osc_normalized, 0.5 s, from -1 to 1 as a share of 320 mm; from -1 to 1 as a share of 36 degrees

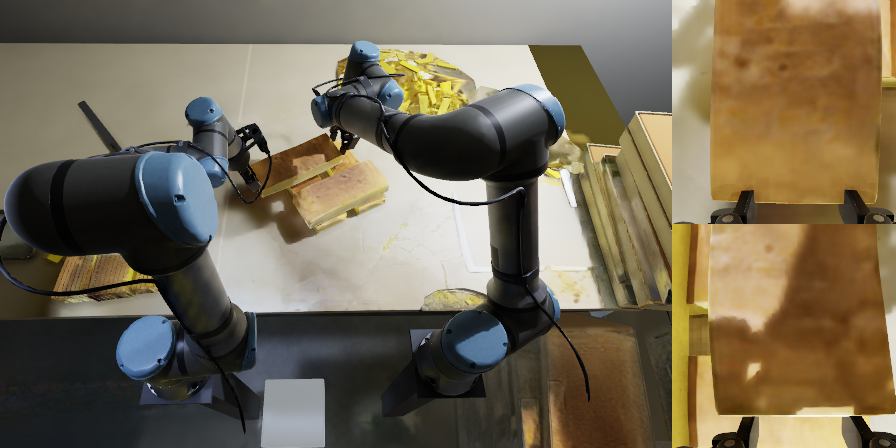R 634 -67 81, -12 23 -97, 88 47 0, 58. L 502 177 79, 12 -22 -97, -88 -47 0, 58. Camera -187 -28 988, 51 -3 -86, -2 -100 2

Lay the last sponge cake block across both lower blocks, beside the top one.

[0.040, -0.076, -0.001, 0.003, 0.002, 0.007, -0.33, 0.036, -0.078, 0.000, -0.001, 0.002, 0.007, -0.32]
